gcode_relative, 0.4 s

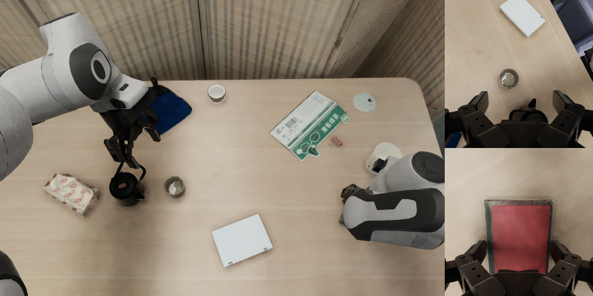R 338 -374 16, 0 0 -100, -47 -88 0, 85. L 422 197 203, -37 -30 -88, -89 39 24, 85. Camera 121 -3 880, 42 2 -91, 2 -100 -2

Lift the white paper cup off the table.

T1 G91 G1 X-0.4 Y0.1 Z32.1
T2 G91 G1 X0.0 Y0.0 Z0.0 A0.0 B0.0 C0.0 S85.0
